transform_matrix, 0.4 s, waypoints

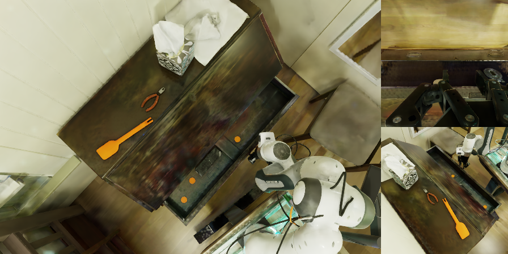R 322 -256 98, 13 3 -99, -18 98 1, 46. Camera 408 80 1576, 14 -10 -98, -60 -80 0
matrix: -0.974 -0.182 0.132 0.322 -0.180 0.983 0.031 -0.256 -0.135 0.006 -0.991 0.098; gripper: 0.046

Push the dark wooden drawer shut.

matrix: -0.956 -0.183 0.229 0.383 -0.177 0.983 0.046 -0.245 -0.234 0.003 -0.972 0.101
